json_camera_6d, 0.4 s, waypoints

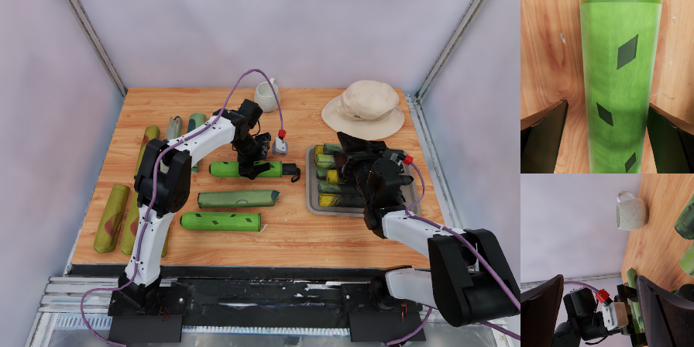R 225 -79 828, -12 -78 62, 4 62 78, 69. L -20 -24 974, 44 44 78, -2 87 -48, 74. Camera 859, -2 -51 -86
{"right": {"position": [0.225, -0.079, 0.828], "rotation": [0.993, -0.114, 0.043, 0.037, 0.621, 0.783], "gripper": 0.069}, "left": {"position": [-0.020, -0.024, 0.974], "rotation": [0.896, -0.202, -0.396, -0.017, 0.874, -0.485], "gripper": 0.074}}

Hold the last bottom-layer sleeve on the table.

{"right": {"position": [0.225, -0.079, 0.828], "rotation": [0.993, -0.114, 0.043, 0.037, 0.621, 0.783], "gripper": 0.070}, "left": {"position": [-0.023, -0.014, 0.980], "rotation": [0.907, -0.205, -0.368, -0.009, 0.864, -0.503], "gripper": 0.071}}
